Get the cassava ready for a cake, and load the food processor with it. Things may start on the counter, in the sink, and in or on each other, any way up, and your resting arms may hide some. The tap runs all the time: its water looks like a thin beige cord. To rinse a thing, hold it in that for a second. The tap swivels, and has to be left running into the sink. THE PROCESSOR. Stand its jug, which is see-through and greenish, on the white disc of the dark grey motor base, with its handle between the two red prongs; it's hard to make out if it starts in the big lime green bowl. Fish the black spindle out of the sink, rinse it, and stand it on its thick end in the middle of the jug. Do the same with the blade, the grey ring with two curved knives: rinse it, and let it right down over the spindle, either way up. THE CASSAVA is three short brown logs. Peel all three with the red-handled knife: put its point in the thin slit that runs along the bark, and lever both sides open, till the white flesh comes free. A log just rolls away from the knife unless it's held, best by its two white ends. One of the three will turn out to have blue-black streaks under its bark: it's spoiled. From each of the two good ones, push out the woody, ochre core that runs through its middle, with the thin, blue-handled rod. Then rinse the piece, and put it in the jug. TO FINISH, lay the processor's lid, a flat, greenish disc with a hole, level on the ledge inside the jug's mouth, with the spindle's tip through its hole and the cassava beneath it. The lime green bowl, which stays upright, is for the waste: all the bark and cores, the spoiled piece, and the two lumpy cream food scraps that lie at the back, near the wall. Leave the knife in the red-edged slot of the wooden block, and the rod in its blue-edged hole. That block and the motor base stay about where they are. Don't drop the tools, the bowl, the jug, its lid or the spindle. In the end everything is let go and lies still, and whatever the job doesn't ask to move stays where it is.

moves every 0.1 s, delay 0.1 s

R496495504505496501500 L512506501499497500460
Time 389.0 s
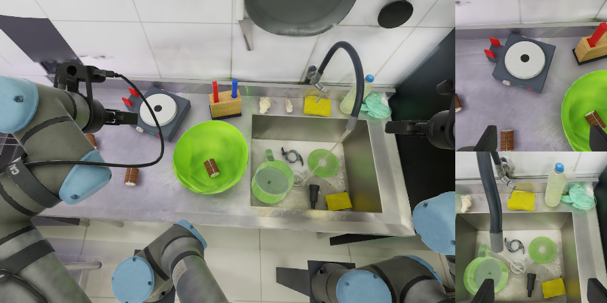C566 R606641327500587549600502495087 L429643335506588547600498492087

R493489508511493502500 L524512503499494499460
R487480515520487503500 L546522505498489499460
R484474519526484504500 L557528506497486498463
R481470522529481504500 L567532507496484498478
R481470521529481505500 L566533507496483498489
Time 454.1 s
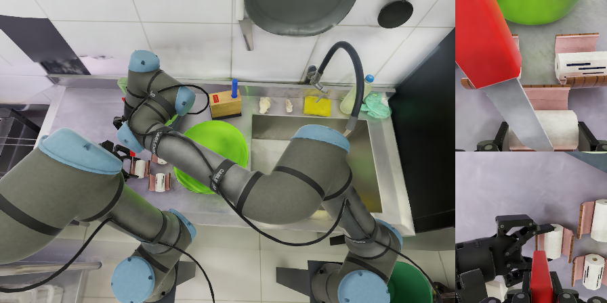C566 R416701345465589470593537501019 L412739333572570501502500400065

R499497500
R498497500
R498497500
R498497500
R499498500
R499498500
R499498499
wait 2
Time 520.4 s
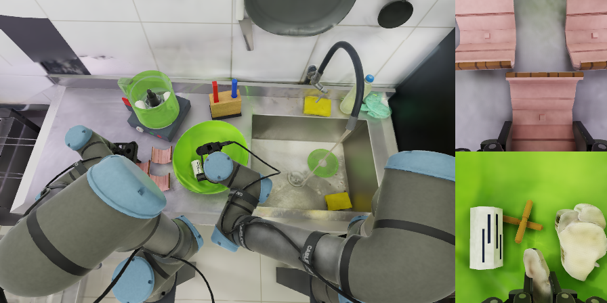C566 R485735327492596526596500529017 L409744334526597501502500400060

hold
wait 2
R500500500500500501523 L499487500
R500500500500500501523 L497474500
R500500500500500500523 L503451501500499500490
R500499500500500500516 L510439501500497499490
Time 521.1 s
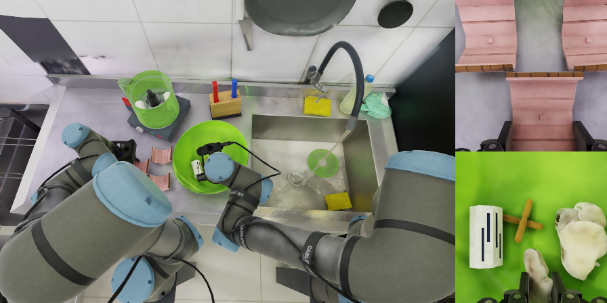C566 R485735327491596526596501529030 L409738333526597500502500400060

R502487501501500500500 L521431501501495499490
R504474502502500501500 L525432501501494499490
R510452503504500501500 L533439502501494500490
R512438504505500501500 L536444504500494499490
R515429504506500501500 L545457506500493499490
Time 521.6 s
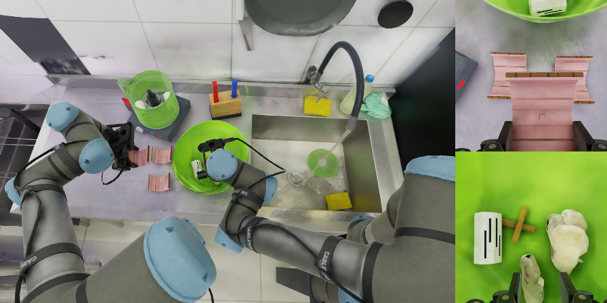C566 R487728327491596528596500529039 L418712334527596503509500400060

R516430503505500501500 L550464507500492499490
R523435501505502502500 L561479509501492499490
R529438499504503501500 L566486510501492499490
R541445496504505501500 L570494511501492499490
R547449495503506500500 L571496511500491499490
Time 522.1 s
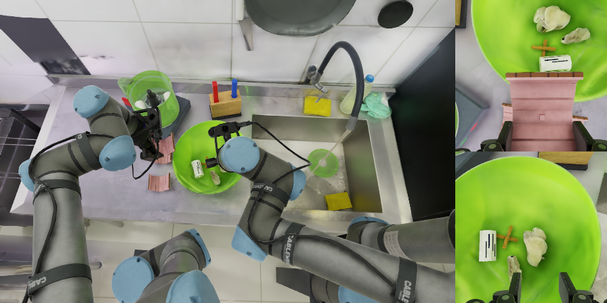C566 R498695328490593536596500527039 L445698338528596507522501403060

R553452493503507501500 L565506510500492498490
R554454492502507500500 L558515509500493498490
R555452492503507501500 L545533506500494499490
R555454492502508500500 L537545504500495499490
R555454492503508500500 L526560501500495499490
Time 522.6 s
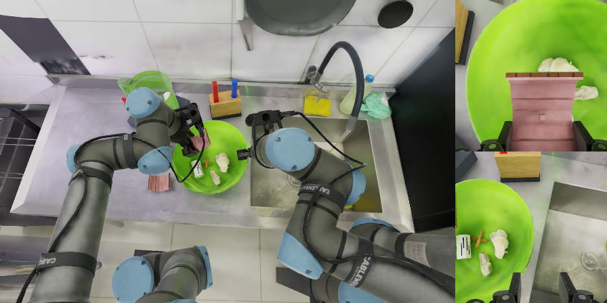C566 R522673325493591541599500517039 L471704343529595511533501406060

R555453492502508500500 L521566501500496499490
R556456493503507501500 L513555500
R557459494502507501500 L508539500
R561467496502506501500 L502523500
R564472498502505500500 L501521499
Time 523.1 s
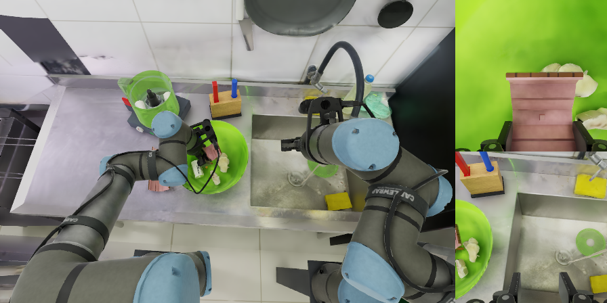C566 R548653323497589545600500505039 L479727344529595512537501407060

R568481501502504500500 L500512500
R569485502502503500500 L500506500
R571489504501503501500
R571490503501503501500
R571491504501503501500
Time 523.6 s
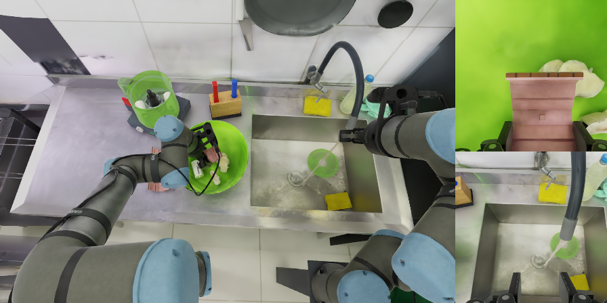C566 R579645324499588547600501499039 L479731344529595512537500407060

R571490504502503501500
R558491504
R545493503501502500500
R521496502
R509499501
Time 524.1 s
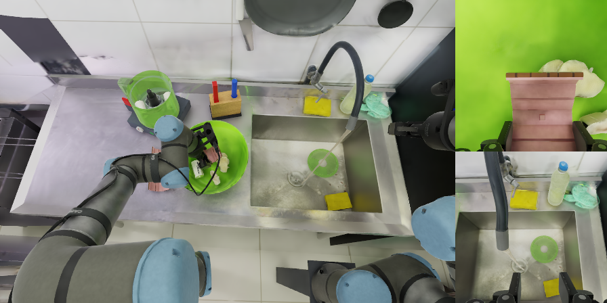C566 R604642326500587549600502496039 L479731344529595512537500407060

hold
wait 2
L499506498
L497513496
L498512496500499500514
L499505498500499500512
